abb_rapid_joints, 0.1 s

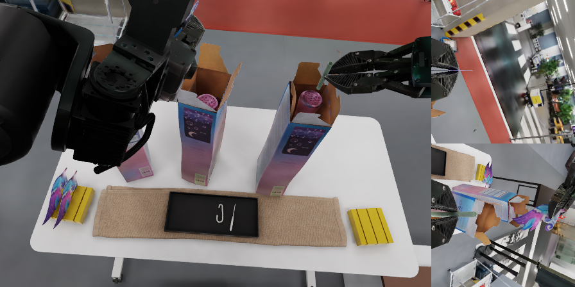R joints 23 -118 -31 -87 -85 -3 64, 519 -227 562, 27 86 -43, 95 -17 27, 7. L joints -116 37 -69 -109 131 47 72, 539 27 646, 93 -23 -29, -31 -91 -29, 1. Camera 156 2 937, 50 -5 -86, -1 -100 5
T_ROB_R: MoveAbsJ [23.5,-118.2,-30.8,-87.1,-84.6,-3.4,63.7], vmax, fine, tool0;
T_ROB_R: g_MoveTo 6.8;
T_ROB_L: MoveAbsJ [-116.3,37.4,-68.7,-109.4,131.2,47.2,72.2], vmax, fine, tool0;
T_ROB_L: g_MoveTo 1.2;

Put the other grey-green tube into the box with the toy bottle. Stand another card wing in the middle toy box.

T_ROB_R: MoveAbsJ [24.7,-117.3,-30.7,-87.5,-87.5,-1.7,60.9], vmax, fine, tool0;
T_ROB_R: g_MoveTo 0.0;
T_ROB_L: MoveAbsJ [-113.2,33.6,-68.8,-108.1,130.1,39.6,74.4], vmax, fine, tool0;
T_ROB_L: g_MoveTo 0.0;
